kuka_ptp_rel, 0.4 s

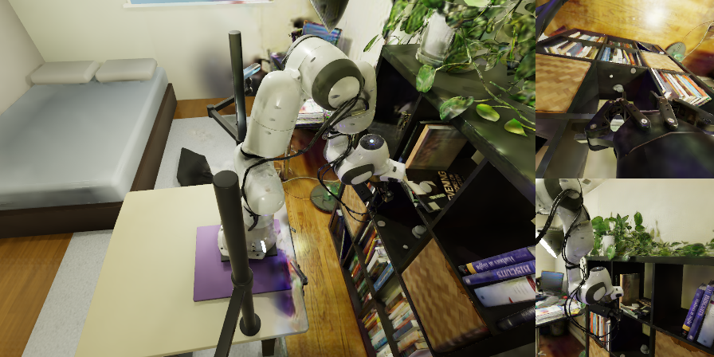R joints 11 13 0 -153 2 193 0, 510 99 347, 43 9 -90, -16 99 2, 54. Camera -35 -528 1156, 8 69 -72, 99 -12 0

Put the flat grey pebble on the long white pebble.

PTP_REL {A1 1.47, A2 8.81, A3 -0.53, A4 4.45, A5 0.58, A6 2.43, A7 -0.40}
GRIP(53.9)
